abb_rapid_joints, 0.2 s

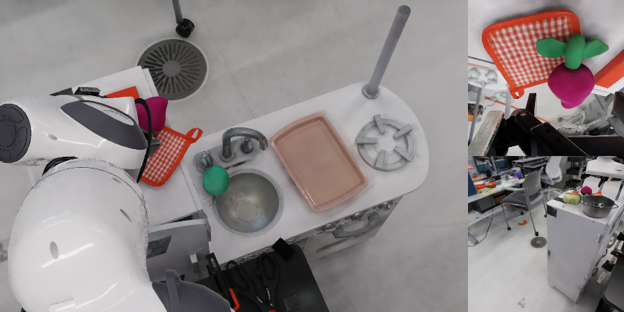R joints 16 11 -19 -132 -54 155 107, 585 -66 70, 32 -41 -86, 87 49 8, 80. Camera 96 -65 1054, 35 -13 -93, -34 -94 0
MoveAbsJ [15.7,11.0,-18.5,-132.5,-53.8,154.9,106.9], vmax, fine, tool0;
g_MoveTo 79.6;

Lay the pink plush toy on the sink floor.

MoveAbsJ [14.2,16.5,-19.4,-129.9,-54.8,159.9,106.5], vmax, fine, tool0;
